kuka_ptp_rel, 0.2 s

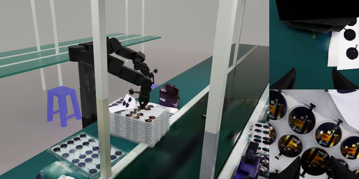R joints -90 18 122 -47 71 -6 -79, 584 -207 196, -15 -13 -98, -53 85 -3, 44. L joints 27 -60 -56 129 58 70 -55, 356 317 166, 51 8 -86, 18 -98 1, 56. Camera 1376 -1470 861, -52 78 -34, 83 56 0

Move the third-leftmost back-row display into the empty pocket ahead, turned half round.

R: PTP_REL {A1 1.53, A2 0.00, A3 -2.13, A4 1.17, A5 1.63, A6 -1.19, A7 -0.98}
R: GRIP(37.7)
L: GRIP(56.7)
